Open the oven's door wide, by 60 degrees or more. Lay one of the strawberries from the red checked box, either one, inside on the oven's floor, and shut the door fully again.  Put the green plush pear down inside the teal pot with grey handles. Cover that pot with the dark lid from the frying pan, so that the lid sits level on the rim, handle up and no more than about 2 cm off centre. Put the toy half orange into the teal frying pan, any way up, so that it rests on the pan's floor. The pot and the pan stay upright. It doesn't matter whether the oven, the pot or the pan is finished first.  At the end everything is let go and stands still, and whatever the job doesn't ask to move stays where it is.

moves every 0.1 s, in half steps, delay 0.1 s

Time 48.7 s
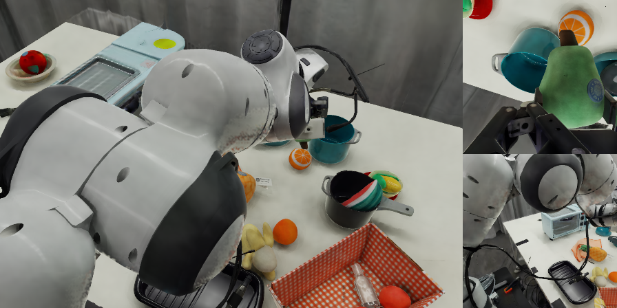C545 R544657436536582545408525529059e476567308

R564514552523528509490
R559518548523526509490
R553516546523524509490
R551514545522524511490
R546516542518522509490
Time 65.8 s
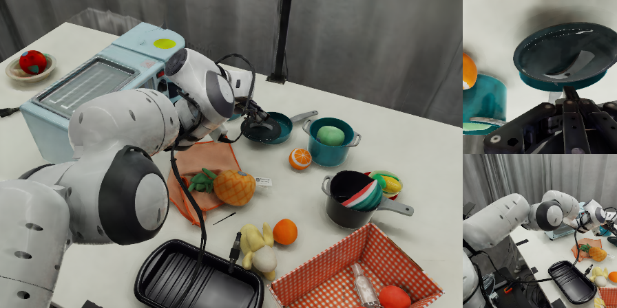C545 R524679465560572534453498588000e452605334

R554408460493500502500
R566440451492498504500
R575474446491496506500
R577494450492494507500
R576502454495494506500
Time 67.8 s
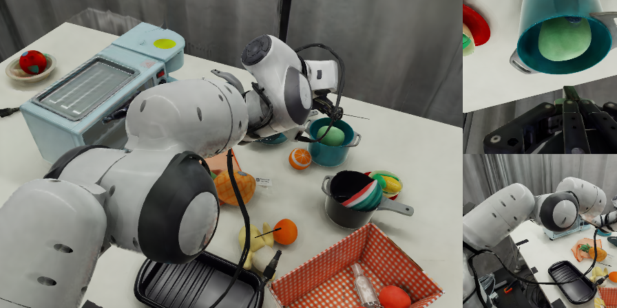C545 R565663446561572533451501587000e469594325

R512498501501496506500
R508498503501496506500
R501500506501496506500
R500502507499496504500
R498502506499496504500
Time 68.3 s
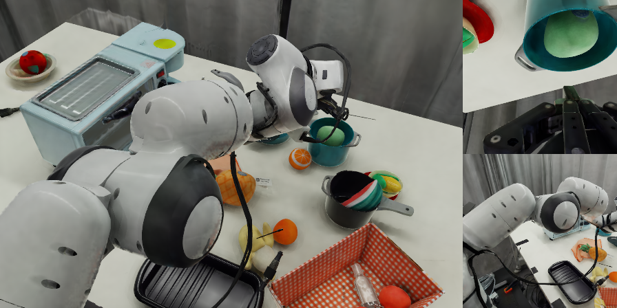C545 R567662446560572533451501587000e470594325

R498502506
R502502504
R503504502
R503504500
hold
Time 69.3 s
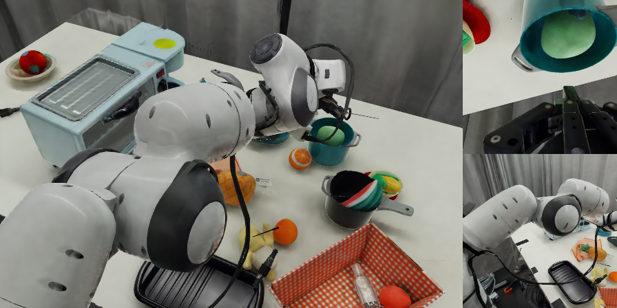C545 R567663447558574534450500586000e471596325

hold
R471508509
R444518518500504500500
R431522523
R418526524501508498514
R417524521500510497507
R428520514500510497500
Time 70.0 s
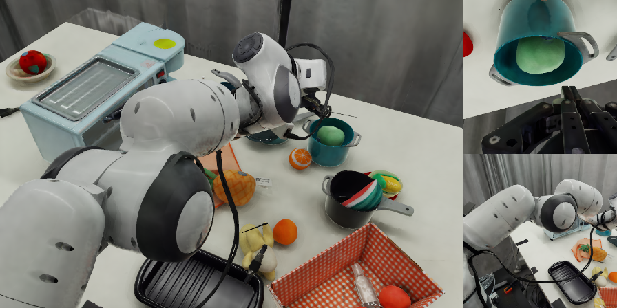C545 R556666452557574535450499586008e467596327

R429518512500512497525
R431516513501512496528
R437514511499512494530
R433518513499510494525
R436522513499510494516
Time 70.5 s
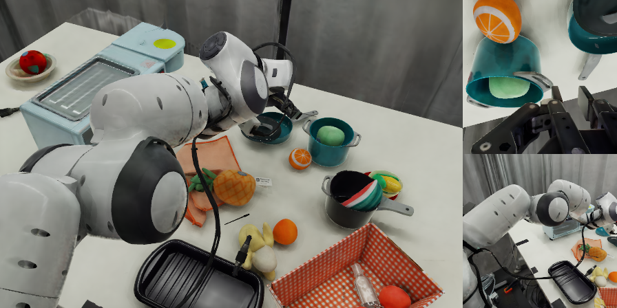C545 R540670457558575532453499588029e459596330

R443522513500510493506
R465514507502508494500
R474510508503508492500
R482508507503508492500
R485506507503508492500
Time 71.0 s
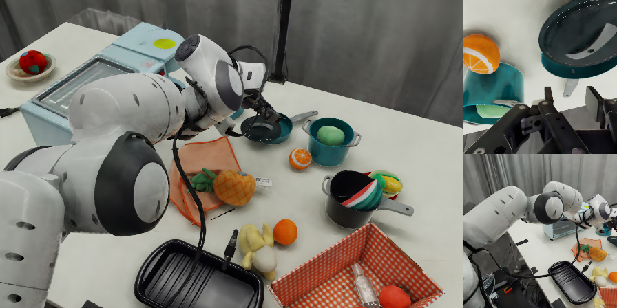C545 R529675460558576529456499590041e453598333

R484506508503506492500
R488504509502506491500
R492502507502504491500
R495500506503504492500
R495500506503504492500
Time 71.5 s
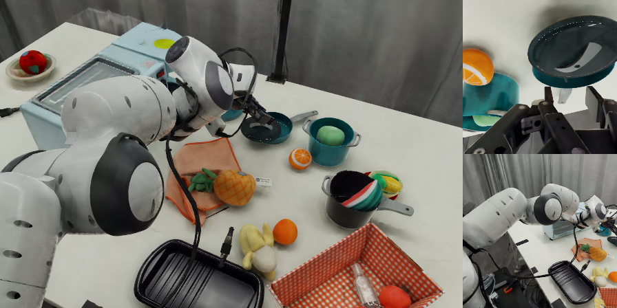C545 R523677461559576528458499591041e451600333

R496500505503506492500
R499498504503506492500
R502496504503504492500
R506494502503504492500
R510492500502504494500
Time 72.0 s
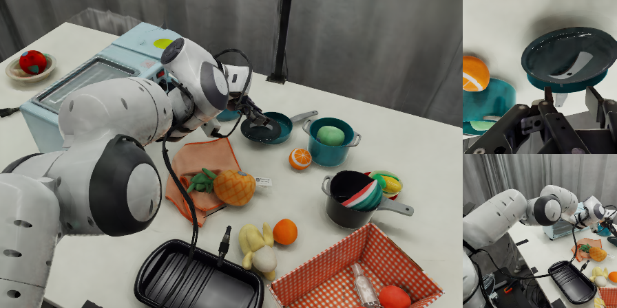C545 R521678462559576528458499591041e450601334

R512492501502504494500
R512492501502504494500
R509494502502502494500
R504498501
hold
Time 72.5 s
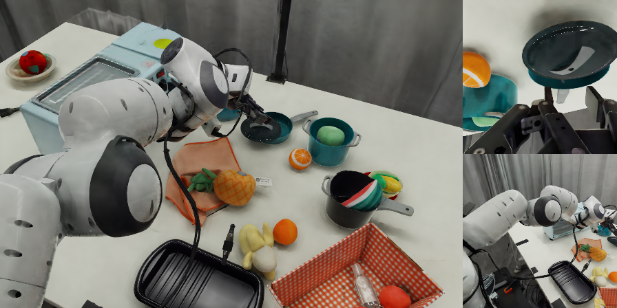C545 R523677462561574527460500591041e450602334

hold
hold
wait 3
R500512500
R499522502501500498500
R499528502501500496500
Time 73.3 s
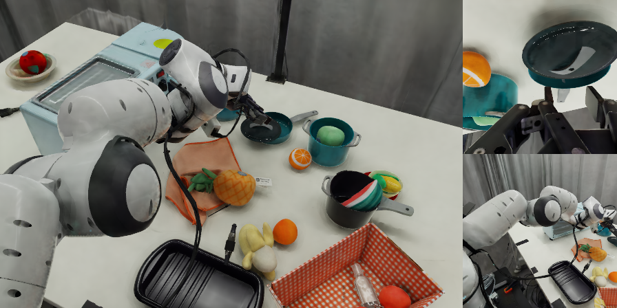C545 R523678462562574527460500592041e450602334

R499526504
R498522506
R500518507
R501518506
R504514505
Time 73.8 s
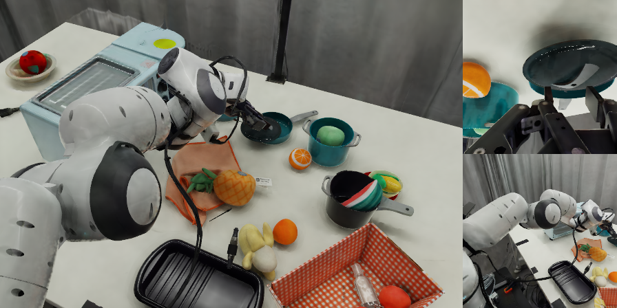C545 R522683462563573527460501592041e449606334

R502514504
R504512505
R502508507
R502504507
R504502505
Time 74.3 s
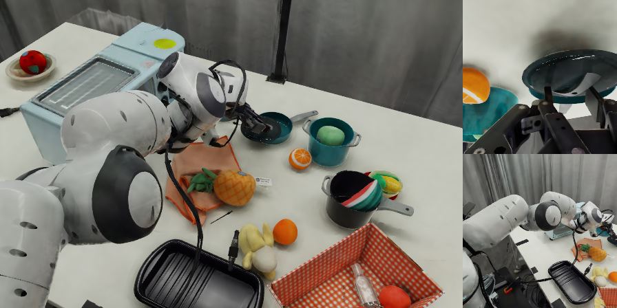C545 R522685462564572527460501592041e450607334

R505502504
R505502504
R503502502
R503502502
hold
hold
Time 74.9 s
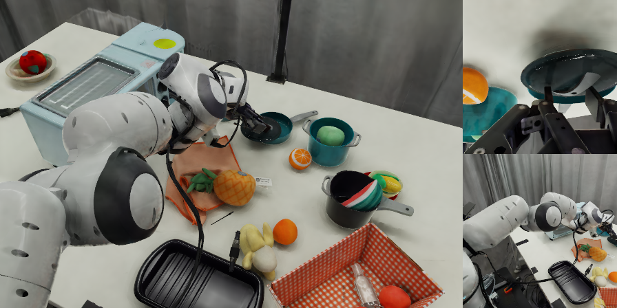C545 R523685462564572528460500592041e450608334

hold
hold
hold
R497500500502500501489
R496500499502500501489
R497498498499500502485
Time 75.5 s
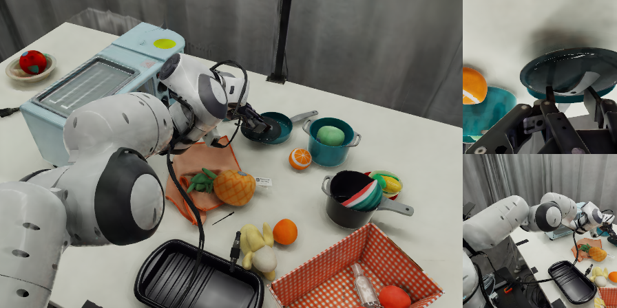C545 R523685463563572528460499591029e450608334

R498500496499500502493
R496498495499500502489
R496496495499500502495
R496494495499500502480
R498490493497500500484
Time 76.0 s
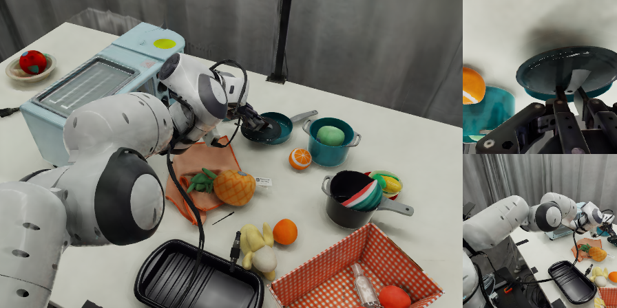C545 R523685463563572529459499591015e450608334

R498482493497500500487
R498476493497500500489
R498462493497500500490
R498452493497500500490
R497460490
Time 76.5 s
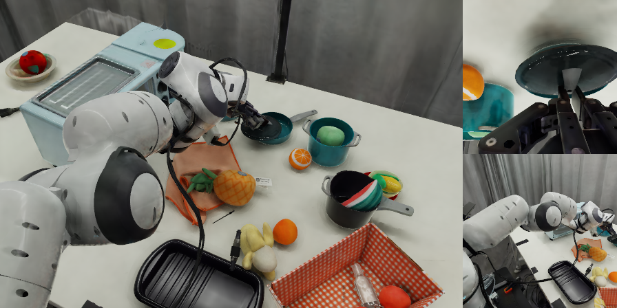C545 R523682464563571530459498591011e450608334

R496472485
R496486482493500502490
R493492482493500502490
R492494484493500502490
R492492484493500502490
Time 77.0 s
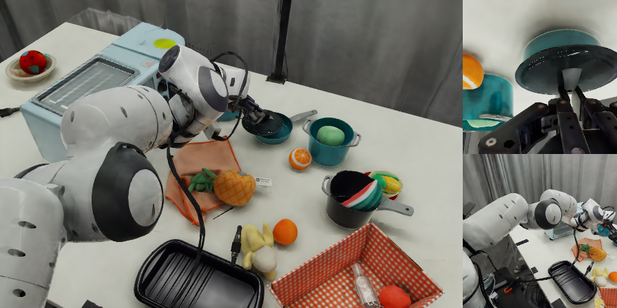C545 R523679464564571530459498591011e450605334

R493494485493500502490
R495500484494500501490
R499506484
R499510487
R502508494
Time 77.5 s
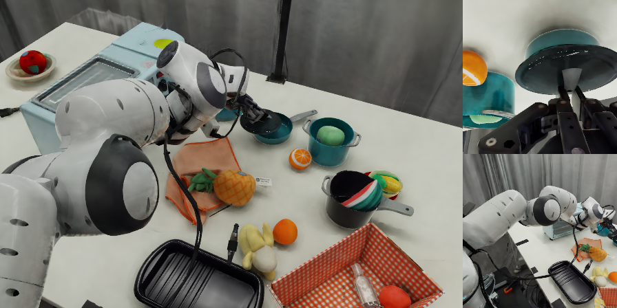C545 R522678462563572529459499591011e449602334

R504504498
R503500502
R505498504
R504496505
R504496505
R504496505
R504498505
R504498505
R502498504
R502500504
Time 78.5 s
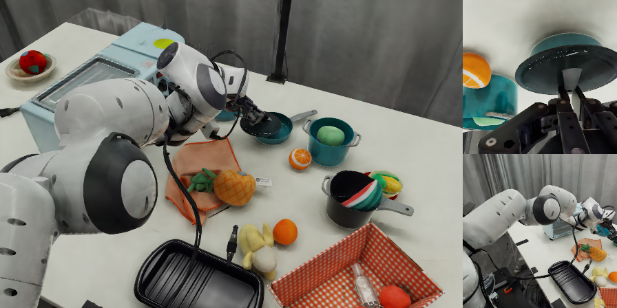C545 R522678462563573528459500591011e449601334

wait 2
R502504501
R502504501
R508458499
R514414498
R539408487
R560420472497496500490
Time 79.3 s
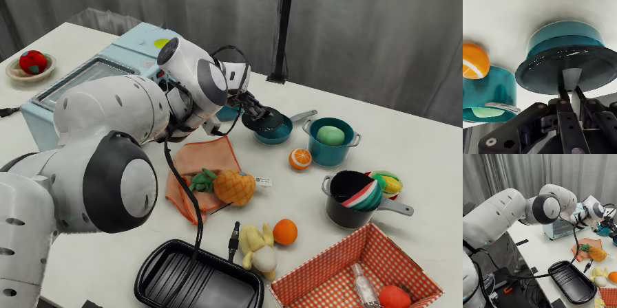C545 R524673463564571530459499591011e450600334

R575446459495494504490
R580476452494494505490
R578494455495492506490
R574502457497490508490
R545504469498490506490
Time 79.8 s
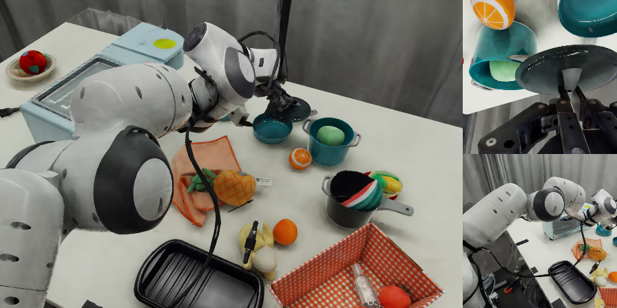C545 R541663457565570530458500591011e456594331

R544502470498490506490
R547498470498490506490
R554496470498490506490
R545496473500492507490
R541496478500492507490
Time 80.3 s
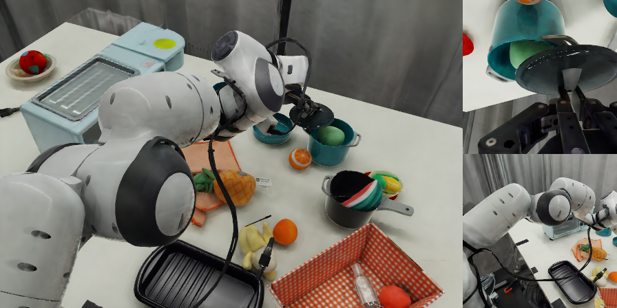C545 R556663451564570532455501589011e463595328

R530496483500492507490
R524496488500494507490
R520494493500494507490
R515494496501494506490
R511496498501494506490
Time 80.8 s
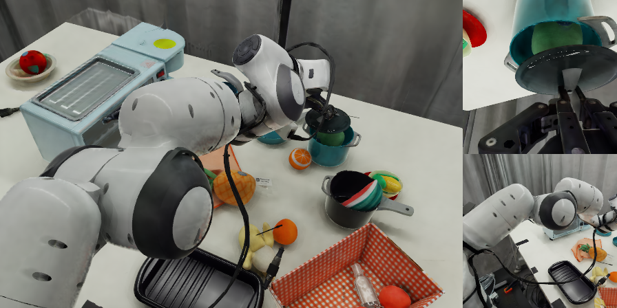C545 R563663448563571532453501588011e468595326

R508500499501494506490
R507502500502494507490
R509502502502494507490
R509502502504496505490
R505502504502496504490
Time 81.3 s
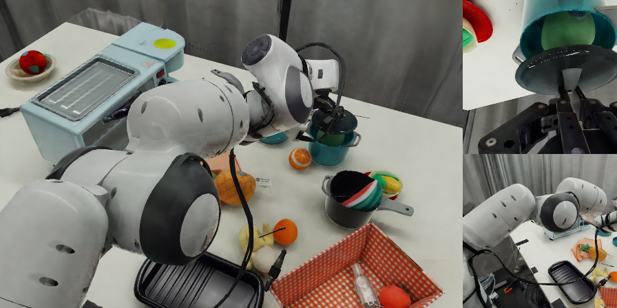C545 R567662446562571532452502588011e470595325

R500504507502496504490
R493506510502496504490
R493506510502496504490
R493506510502496504490
R493506510502496504490
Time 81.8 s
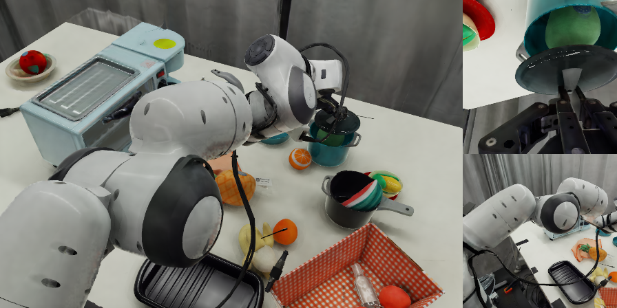C545 R568662446562571533452501588011e470595325

R494504508502496504490
R496502505
hold
hold
hold
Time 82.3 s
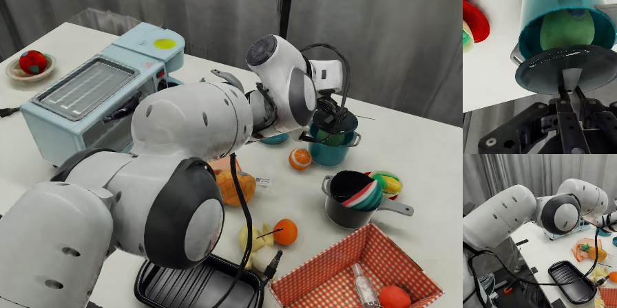C545 R567662447560572534451500587011e471596325

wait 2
R500516500
R500526500
R500534503
R500530503
R503524502
R503520502
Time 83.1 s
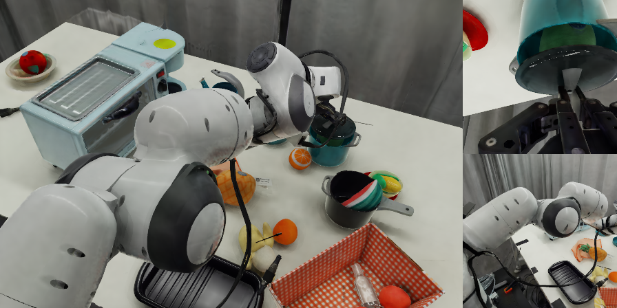C545 R566667447560573534450500587011e471598325

R504516501
R504514501
R504514501
R503512502
R503510502
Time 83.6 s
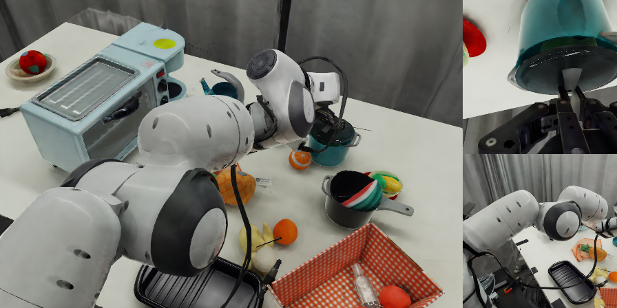C545 R566671447559573534450500586011e471601325

R503506502
R504502501
hold
R503500500503504500522
R503500500503504500522
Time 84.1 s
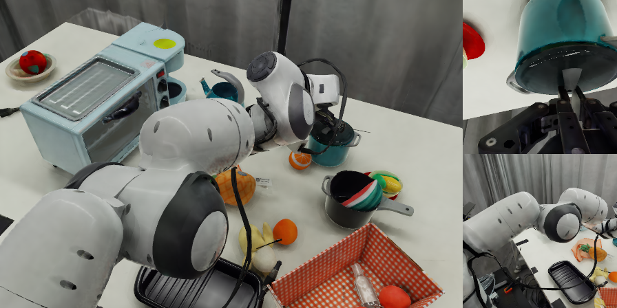C545 R567672447559573535449500586011e472602325

R503500500503502500521
R501500498501502498510
hold
hold
hold
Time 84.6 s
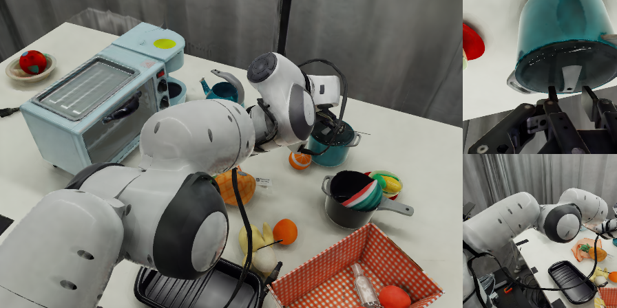C545 R567672447560572535451499587032e472603325

hold
hold
hold
hold
hold
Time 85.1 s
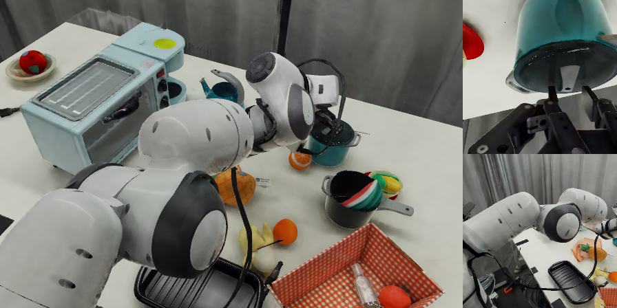C545 R567672448560572535451499587032e471602326

R502502497
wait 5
R479464485499500502500
R457428474498498503500
R432430457494496508521
R411444442489494514521
R398470430487492521517
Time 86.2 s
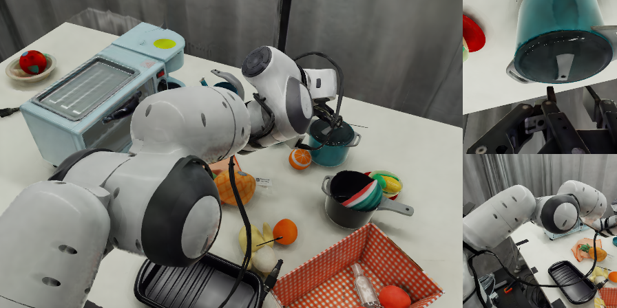C545 R564666446560572536449500586040e469594325

R391498422486490522521
R388514423486488522513
R393518426487486518512
R414510442489488514500
R424506449492490511512
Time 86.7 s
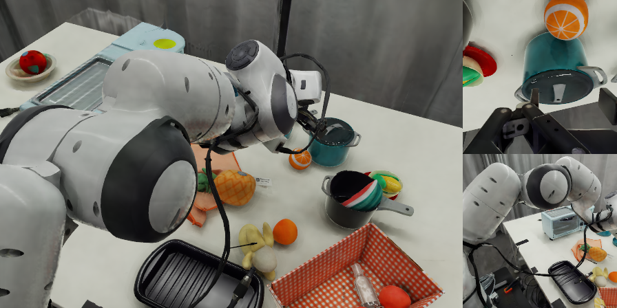C545 R547667436550580532446500584066e464575321

R435502457493490510512
R441500462494490508509
R449500468494490508500
R456496472495492506500
R462494477496492505500
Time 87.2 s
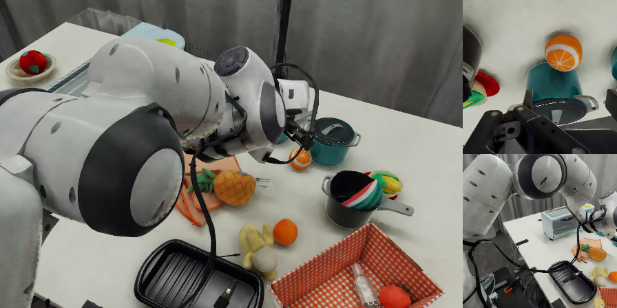C545 R540670431546583531444500583079e461569318

R467492481496492505500
R467492483498494503500
R469492485499494504500
R471492486499494504500
R476490489499494504500
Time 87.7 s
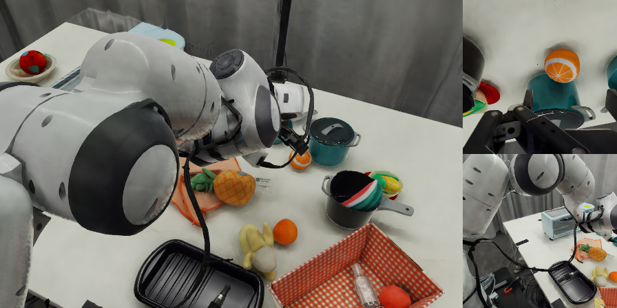C545 R536671428544585531443500582079e461566317

R482488491499494502500
R485486494
R486486495
R488486496
R488486496
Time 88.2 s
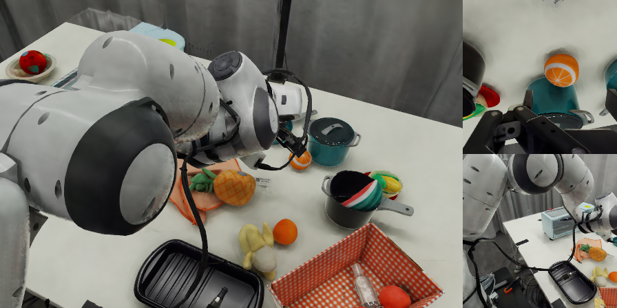C545 R535671427543585531442500582079e460565316

R490488497
R492492497
R497496498
hold
hold
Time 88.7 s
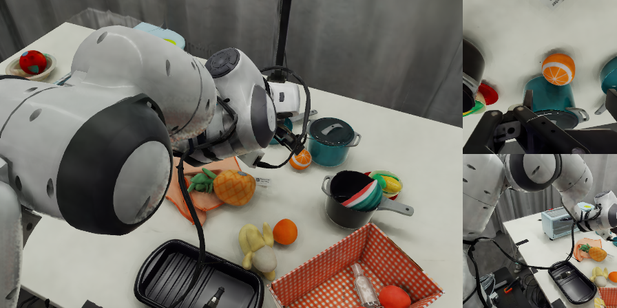C545 R533669427543585531441500580079e460563315

R502504501
R503502502
R502502504
R502502504
R502502504
R502502504
R502502504
R502502504
R502502504
R502502504
R502502504
R502502504
R502502504
R502502504
R515526513
R526552522
R536570529
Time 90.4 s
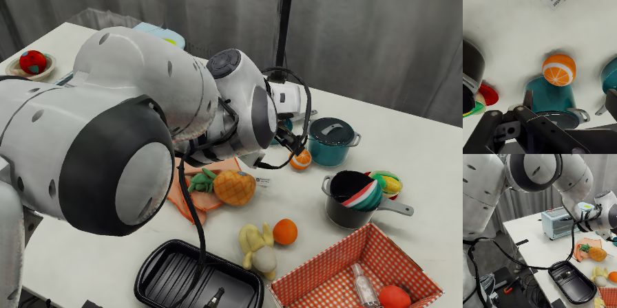C545 R534670427542585531441500581079e460565316

R542582534
R542582538
R537568537
R531556535
R526542532
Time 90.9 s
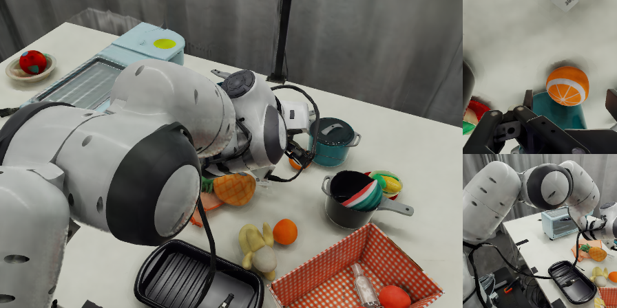C545 R540684430542586531441500581079e465576321

R521534528
R518526523
R516522519
R513520517
R511518516
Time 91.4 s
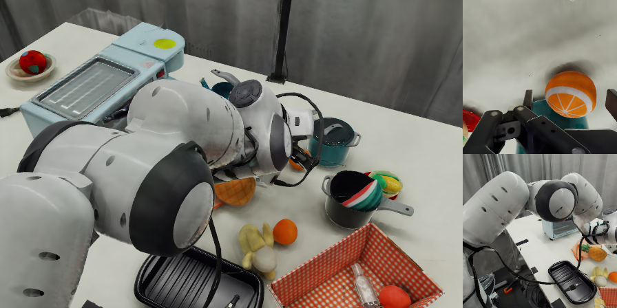C545 R544691434542585532441499581079e468585323

R511518513
R509518512
R507516510
R504510508
R501506506
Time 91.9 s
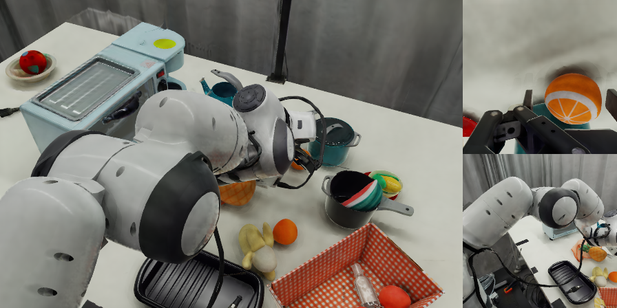C545 R546694436542585532441499580079e469589324

hold
hold
hold
hold
hold
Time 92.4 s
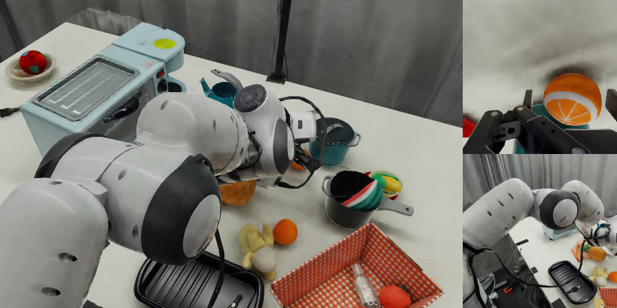C545 R546694436542585532441499580079e470590324

hold
hold
hold
hold
hold
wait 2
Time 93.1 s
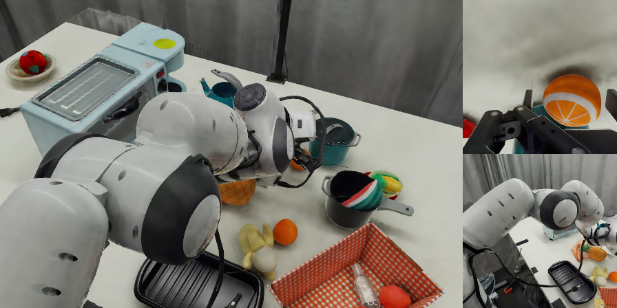C545 R546694436542585531441500580079e470590324

hold
hold
hold
R501498498500500500460
R501500498500500500460
R501498498500500500460
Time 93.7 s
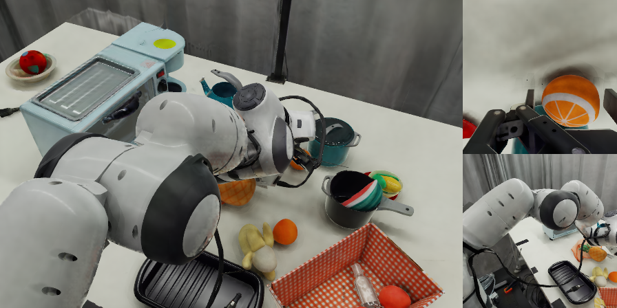C545 R545694436542585531441500580070e469590324

R501498498500500500460
R501500498500500500460
R501500498500500500460
R501500498500500500460
R501500498500500500460
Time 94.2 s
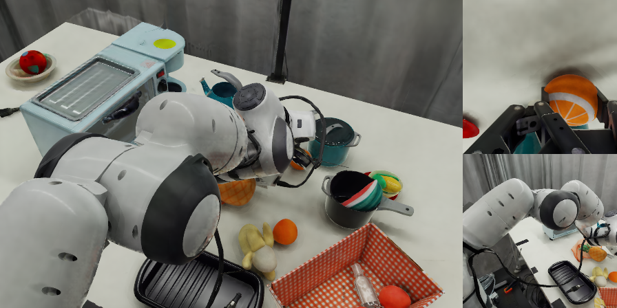C545 R546694436542585531441500580047e469590324

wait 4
R492458494
R486418489
R473388500500498500490
R459372505500496500490
R445404527502488497490
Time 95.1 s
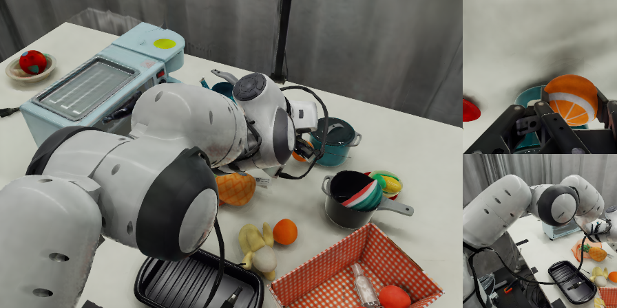C545 R546685438543584533440499580047e469586323

R438444547504480495490
R443482550504478495490
R451502563508476493490
R461502576510474490490
R469502582513474489490
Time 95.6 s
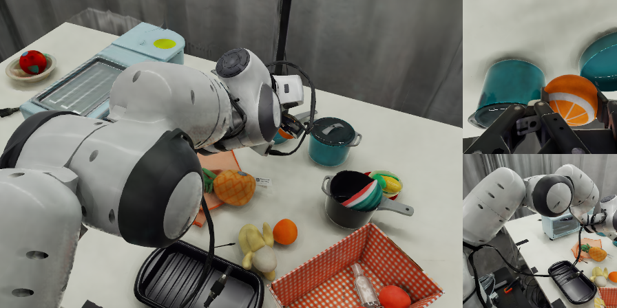C545 R536675446542582539432499573047e465581323

R480502567510480490490
R485502564510484490490
R488500561509486492490
R487498558510486493490
R486498552509488494490
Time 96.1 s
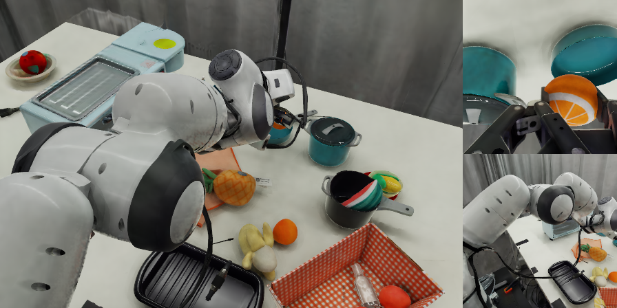C545 R532675457540579547424500565047e465588326

R491498546509490494490
R493498540508492493490
R493498537506492495490
R492498534506492495490
R492498534506492495490
